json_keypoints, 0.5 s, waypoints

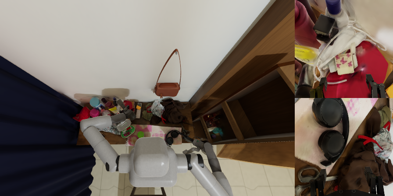R 178 -285 113, 46 54 -71, 47 53 71, 72. L 450 267 136, 48 39 -79, 63 -78 1, 71. Camera 79 17 1323, 37 1 -93, -2 -100 -2
{"right": {"points": [122.7, -349.7, 197.9, 156.4, -309.6, 80.6, 199.1, -260.9, 145.3]}, "left": {"points": [392.2, 220.9, 230.1, 479.0, 231.7, 136.0, 421.3, 302.6, 135.4]}}

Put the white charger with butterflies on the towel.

{"right": {"points": [122.6, -349.8, 197.7, 156.2, -310.1, 80.1, 199.4, -260.9, 145.4]}, "left": {"points": [410.2, 236.6, 185.3, 496.9, 248.5, 91.2, 437.5, 319.1, 90.6]}}
